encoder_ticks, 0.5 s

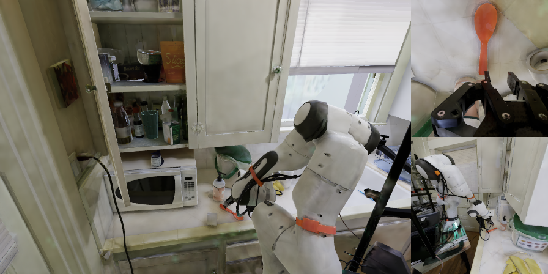R joints 62 -28 -118 -160 -21 189 -37, 365 -276 69, 49 0 -87, 7 100 5, 35. Camera -63 431 824, 58 -71 -41, -77 -63 0
2758,1733,706,231,1812,4203,1632,35

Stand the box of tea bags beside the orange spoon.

2459,1818,1227,276,1879,4014,1933,39
